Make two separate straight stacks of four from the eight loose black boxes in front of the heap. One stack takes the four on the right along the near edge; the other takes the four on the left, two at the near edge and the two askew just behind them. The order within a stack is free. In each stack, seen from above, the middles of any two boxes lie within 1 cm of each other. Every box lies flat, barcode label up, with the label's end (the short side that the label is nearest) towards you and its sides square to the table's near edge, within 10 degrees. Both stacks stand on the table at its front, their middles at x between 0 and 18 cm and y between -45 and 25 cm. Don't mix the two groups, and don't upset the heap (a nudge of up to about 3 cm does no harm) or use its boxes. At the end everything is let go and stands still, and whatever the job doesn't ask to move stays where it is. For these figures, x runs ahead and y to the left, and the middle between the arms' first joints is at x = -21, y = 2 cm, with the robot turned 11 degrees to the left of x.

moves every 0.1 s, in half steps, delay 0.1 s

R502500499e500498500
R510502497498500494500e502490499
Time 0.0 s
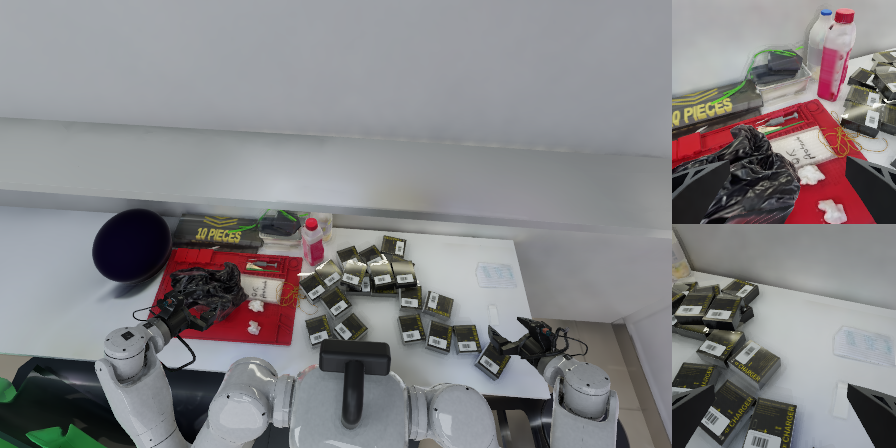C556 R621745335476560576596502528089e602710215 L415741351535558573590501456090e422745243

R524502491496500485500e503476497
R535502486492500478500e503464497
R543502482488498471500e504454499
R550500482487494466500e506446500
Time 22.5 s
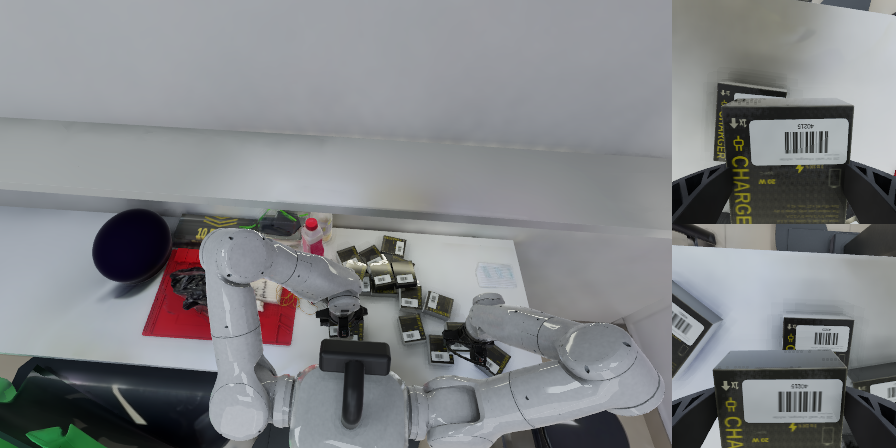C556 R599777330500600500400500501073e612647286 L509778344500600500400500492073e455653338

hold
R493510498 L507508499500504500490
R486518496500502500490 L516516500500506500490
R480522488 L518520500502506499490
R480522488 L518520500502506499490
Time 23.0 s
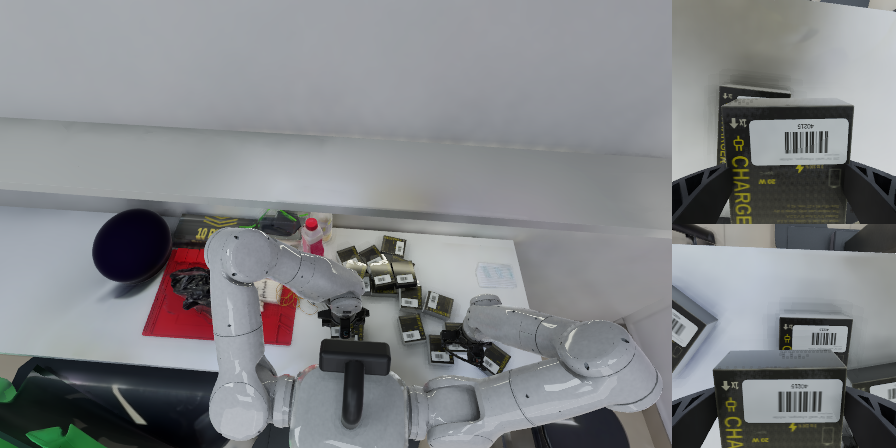C556 R598779330501600501400501502073e613648288 L511780344500600500400500495073e457655339

R481524490498502501490 L518520500500506500490
R481524490 L520522502500506500490
R480522488498502501490 L520522499500508500490
R478522490498504501490 L520520499500508500490
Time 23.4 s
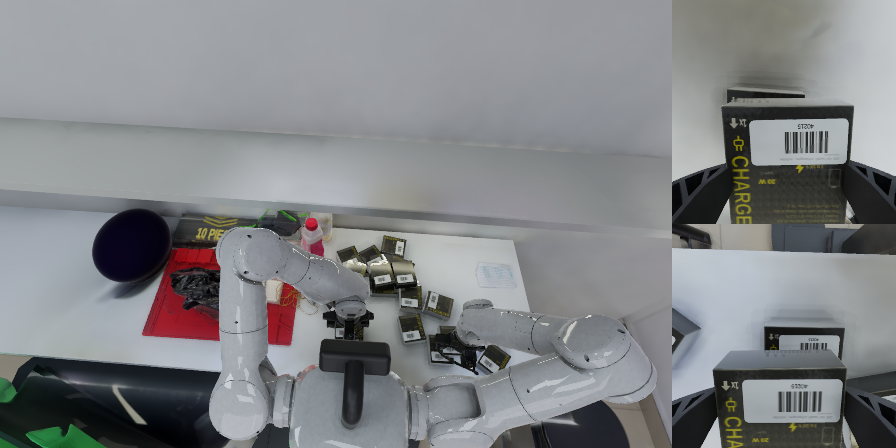C556 R595783329501600501400501503073e614651291 L514783344500600500400500499073e461657341

R479524491 L520520499499506498490
R481522490 L518522500499506498490
R488514492 L511514501
R491516495498502501490 L506514500
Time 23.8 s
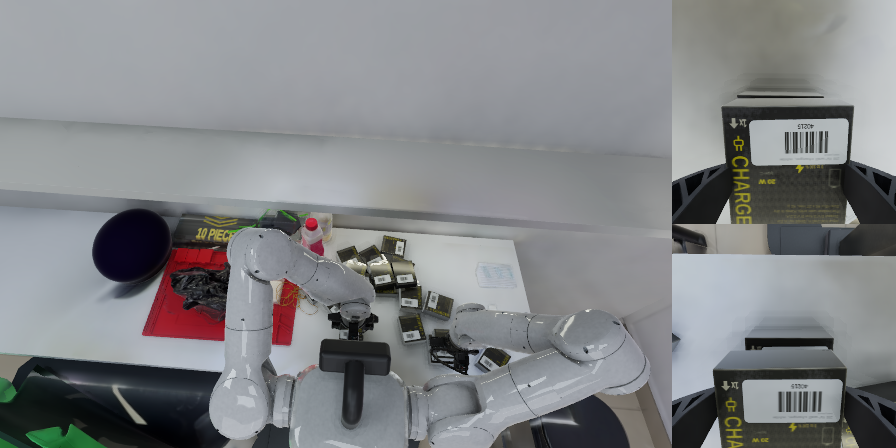C556 R591788328501600501400501505073e616655295 L518787344500600500400500504073e466661343

R493520495 L506518500500502500490
R495516497 L503516500
R499512498 L501514502
R501514502 L501512504
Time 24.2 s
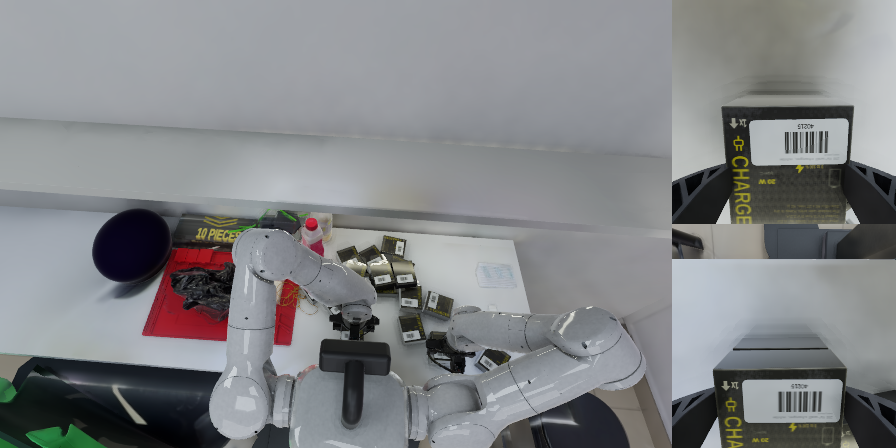C556 R590790327500600500400500506073e617657297 L519790343500600500400500505073e468663344

R503510500500500500517 L500508503500500500517
R501504502500500500517 L500502503500500500517
R503486503500498500514 L500486503502500499513
R503472500 L500472503
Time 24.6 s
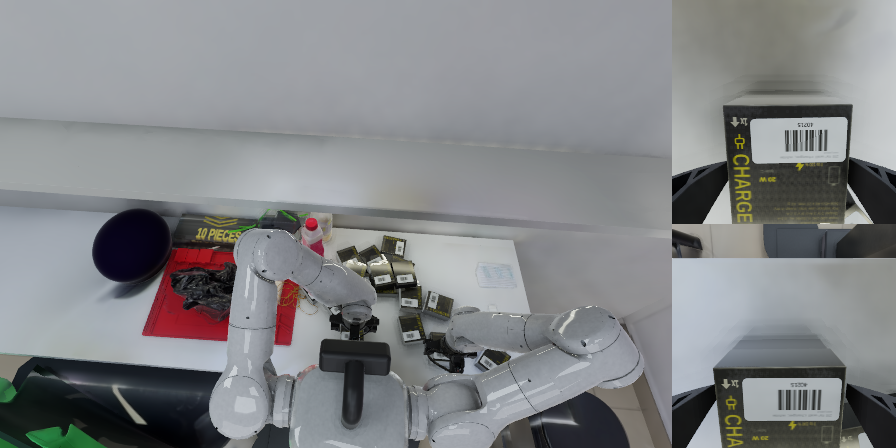C556 R590791327500600500400500506088e618658297 L519791343500600500400500505088e468663344

R502462499 L500458503
R500458497 L501454504
R502474499 L502472506
R502492499 L501490504
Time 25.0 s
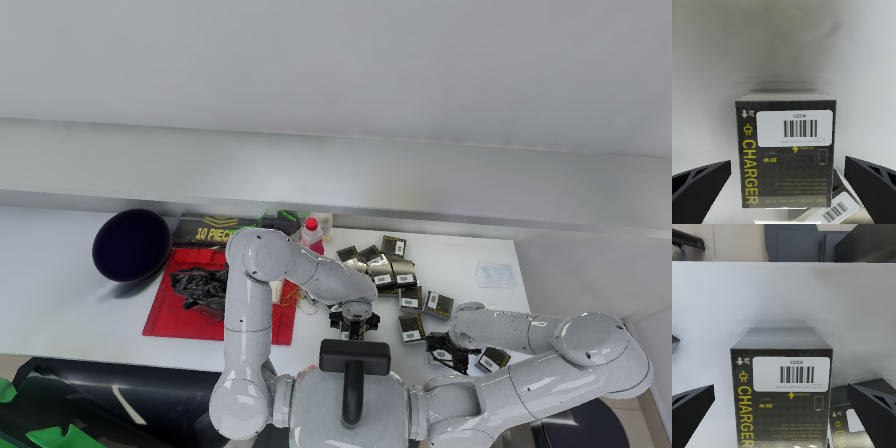C556 R590784327500600500400500505089e615652292 L519784343500600500400500505088e465659342

hold
hold
hold
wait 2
R502498512e492496512
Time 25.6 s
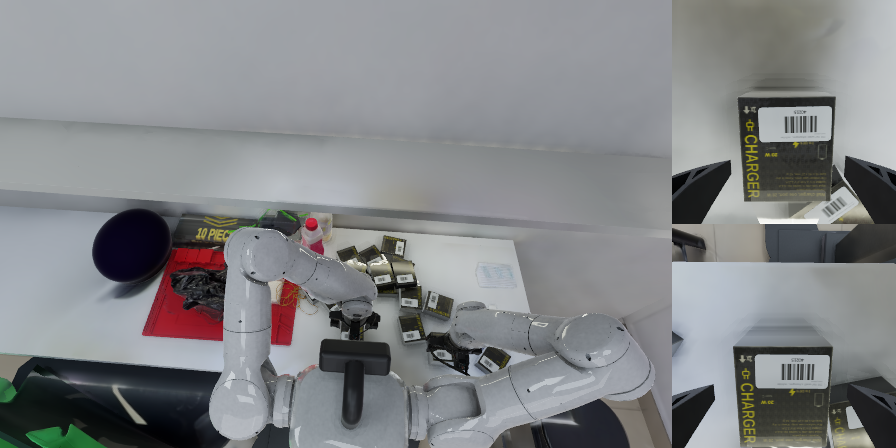C556 R590783327500600500400500505089e614651293 L519783344501600500400501505088e465658341

R502496540500496494500e466484544
R490496579502488490500e436478585
R451502601502478493500e411486611
R409516600502472499500e400502618
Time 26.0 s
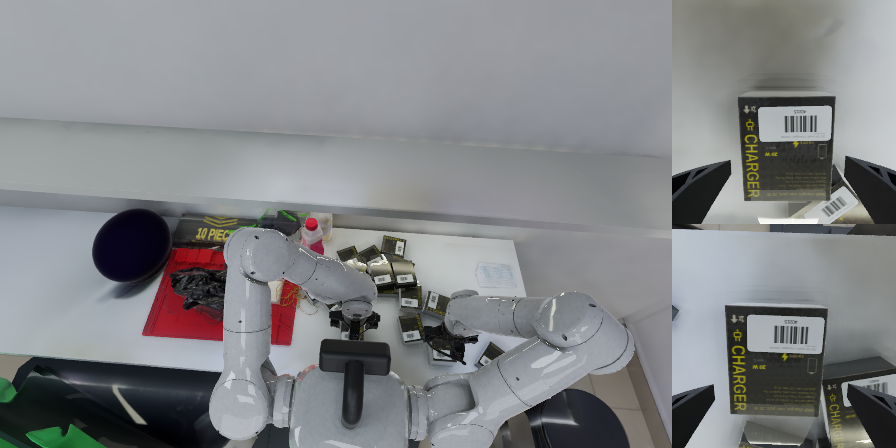C556 R589783334503600500400503503089e608649301 L519783344501600500400501505088e465658341

R384526574500474506500e407516601
R408524540498482507500e437518566
R459512516500492503500e475510526
R492504506
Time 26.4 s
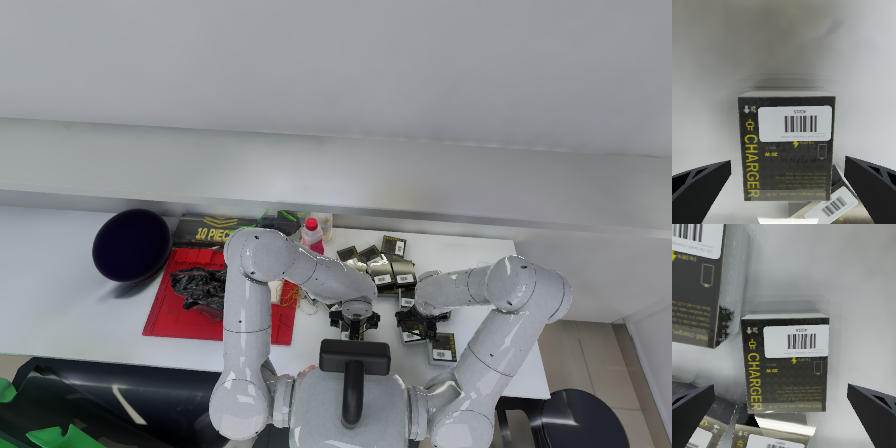C556 R569787349500600499401500486089e590650320 L519783344501600500400501505088e464658342

hold
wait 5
L498502528502476499500e490510506
L480510588500422497500e461532519
L448524625500382500500e439550527
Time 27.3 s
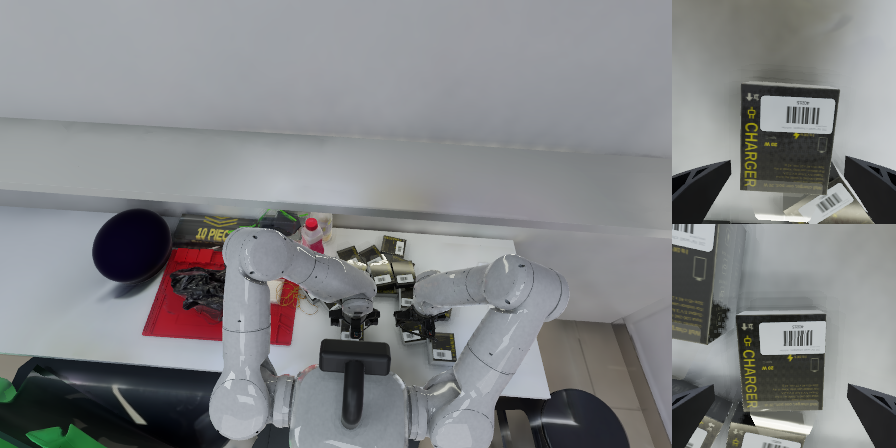C556 R568787350500600500401500486089e590651321 L518783348501600501401501489088e463660342

L438528597497402503500e446546522
L466518537496460501500e474524509
L492506506498492501500
hold
